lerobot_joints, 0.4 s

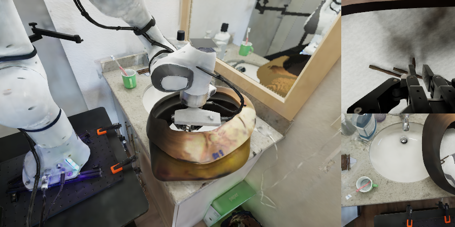R joints 0 5 -21 -145 2 149 -82, 422 -172 51, -2 0 -100, -84 55 2, 16. Camera 128 -498 565, 40 60 -69, 85 -52 3
{"j1.pos": -0.4, "j2.pos": 5.1, "j3.pos": -21.5, "j4.pos": -145.0, "j5.pos": 2.4, "j6.pos": 148.7, "j7.pos": -82.1, "grip.pos": 18}

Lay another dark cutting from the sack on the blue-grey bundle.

{"j1.pos": -0.5, "j2.pos": 8.4, "j3.pos": -21.1, "j4.pos": -145.7, "j5.pos": 4.8, "j6.pos": 153.5, "j7.pos": -84.1, "grip.pos": 18}
